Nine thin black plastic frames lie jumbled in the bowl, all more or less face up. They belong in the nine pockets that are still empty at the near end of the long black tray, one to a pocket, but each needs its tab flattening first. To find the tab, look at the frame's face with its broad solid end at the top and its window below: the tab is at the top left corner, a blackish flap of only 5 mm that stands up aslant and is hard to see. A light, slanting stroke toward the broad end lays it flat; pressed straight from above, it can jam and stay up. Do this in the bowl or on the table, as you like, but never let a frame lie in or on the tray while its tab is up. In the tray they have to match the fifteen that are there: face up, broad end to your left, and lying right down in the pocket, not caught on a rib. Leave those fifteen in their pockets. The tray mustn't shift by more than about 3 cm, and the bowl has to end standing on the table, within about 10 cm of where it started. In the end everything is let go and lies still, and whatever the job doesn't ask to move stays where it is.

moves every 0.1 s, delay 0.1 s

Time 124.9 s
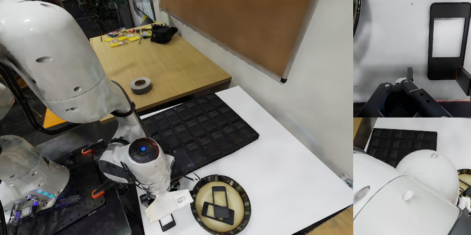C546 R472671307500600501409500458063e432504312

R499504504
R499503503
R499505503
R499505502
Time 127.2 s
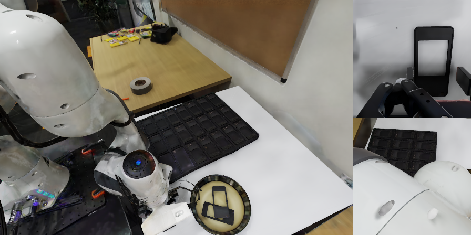C546 R471673298500600501409500458063e433505306

R501504500
R501501500499500500472
R501500500499500500472
R501500500500500500474
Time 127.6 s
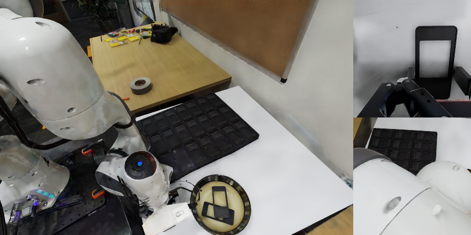C546 R471674299500600500409500458056e434506306

R500500499500500500483
R500500498500500500484
R500500500500499500484
R500489500
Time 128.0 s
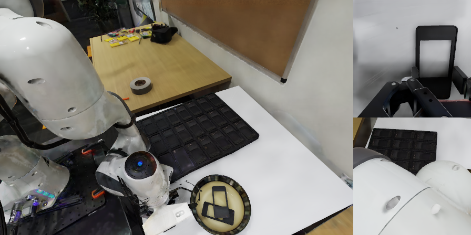C546 R471674299500600500409500458051e432505307

R500478499
R499463500
R497457501
R497473501
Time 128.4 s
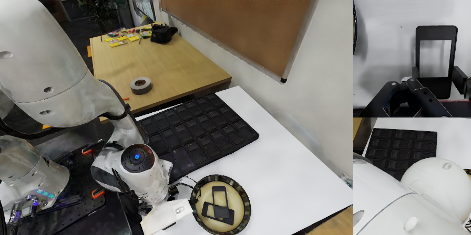C546 R472662299500600500409500458051e427499308

R497492500
R498505499
R500502499
R501498499
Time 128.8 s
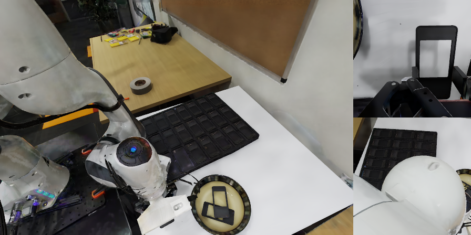C546 R471660299500600500409500458051e423495310

hold
hold
hold
hold
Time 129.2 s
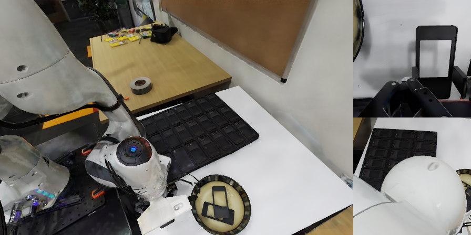C546 R471660298500600500409500458051e423495311

R504500506e501500503
R514500523e504503511
R528500548e508506521
R536502569e511509530
R535503579e511512534
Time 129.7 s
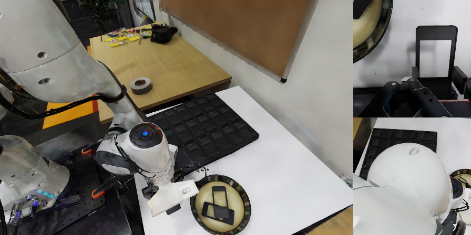C546 R478659312500600500409500457051e424496315

R528502580e509511535
R520500576e505510532
R513500562e503508526
R507501537e502506516
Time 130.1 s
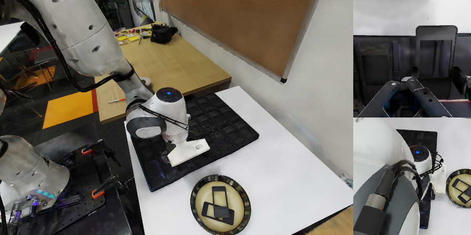C546 R488659345500600500409500457051e427500328

R503502512e502503505
hold
hold
hold
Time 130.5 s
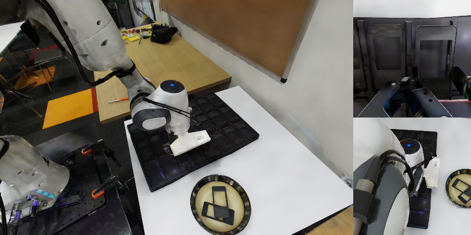C546 R490659350500600500409500458051e427501332

R500501502
hold
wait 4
R500506501
R501512501
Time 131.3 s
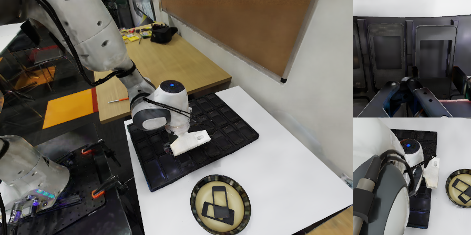C546 R490660351500600500409500458051e428502332

R501514500
R501510500
R501505500
R501503500
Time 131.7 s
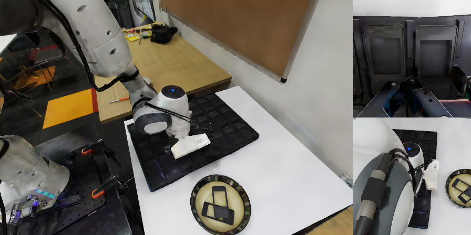C546 R490664351500600500409500458051e430504333

R500502500500500500514
R500501500500500500512
R500500500500500500512
R500500500500500500505
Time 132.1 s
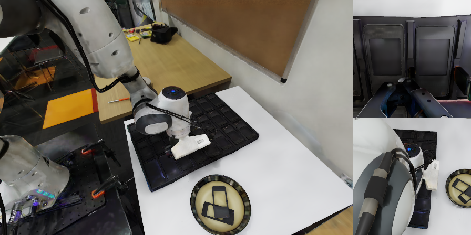C546 R490665351500600500409500458061e430505333

R500489500
R500478500
R498466499499507499500
R497464499499514498500
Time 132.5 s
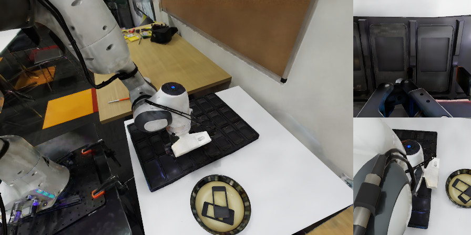C546 R491659351501600500408501460063e428502332

R497480499499509499500
R497495499
R500503497
hold
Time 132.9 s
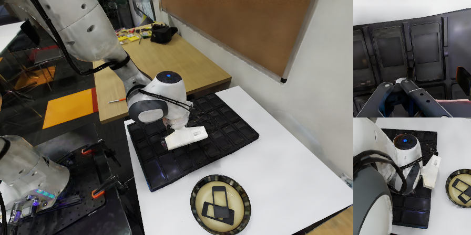C546 R490653351502600499405501470063e422496332

hold
hold
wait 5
R508500492500502499500e504502496
R531501470501508498500e513508486
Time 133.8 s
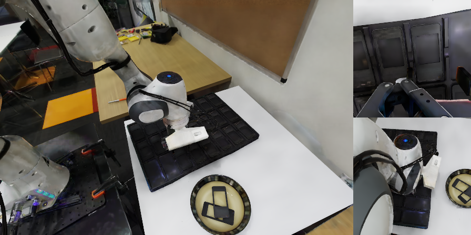C546 R490652351502600499405501470063e423497331

R558501440501515497500e524515471
R572503414501520496500e531523459
R565503407500520497500e527524455
R548502418500517497500e519520460
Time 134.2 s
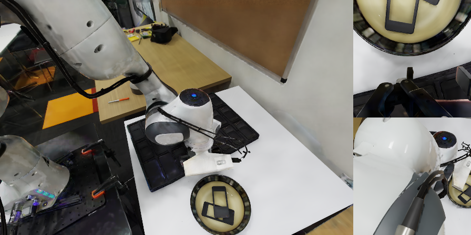C546 R516652317508600499400508497063e431503319

R528501447500511498500e511514473
R511501482500504499500e504506489
R501501504
R501501506
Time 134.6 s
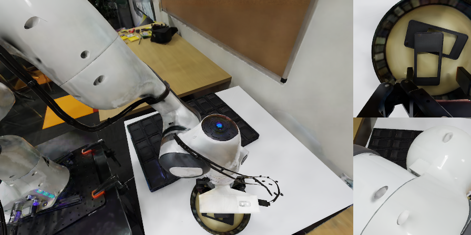C546 R522652304509600498401509506063e434507310

hold
R500501497
hold
hold
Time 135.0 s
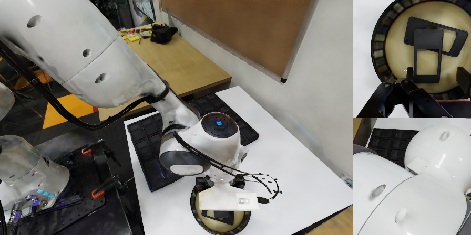C546 R522652304509600498401509506063e435508310

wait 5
R502508499
R502517498500500501500
R503523497
R503521497500500501500
R503518498500500501500
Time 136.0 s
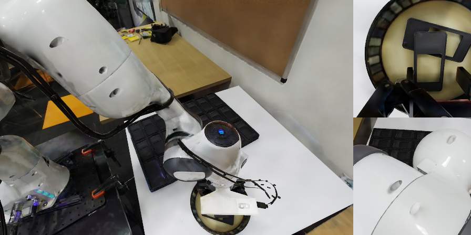C546 R523660303508600498401508507063e438513310

R502519499500501502500
R502517499
R502512499
R501505499
